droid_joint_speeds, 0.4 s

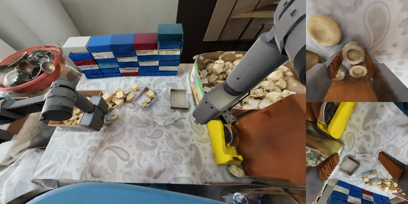R joints 49 81 -87 -64 -95 40, 383 -135 200, -1 0 -100, -64 77 1, 68. L joints -17 38 -120 -84 88 21, 378 310 15, 0 0 -100, -100 -2 0, 34. Base. Head 7 60. Camera 227 9 541, 49 11 -87, 13 -99 -5

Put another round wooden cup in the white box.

[0.00, 0.00, 0.00, 0.00, 0.00, 0.00, 0.00, -0.26, 0.00, -0.02, -0.23, 0.09, -0.01, 0.57, 0.000, 0.000, 0.000, 0.00, 0.00]
